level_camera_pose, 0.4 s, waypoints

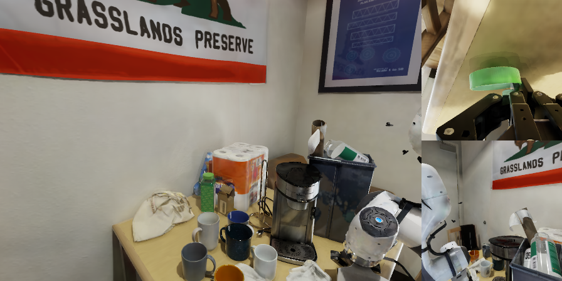R 464 571 572, 24 85 47, -90 1 44, 4. Camera 600, 0 22 98, 100 0 0
R616643393524585547410501544004

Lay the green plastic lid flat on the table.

R616642396525583550410500544000
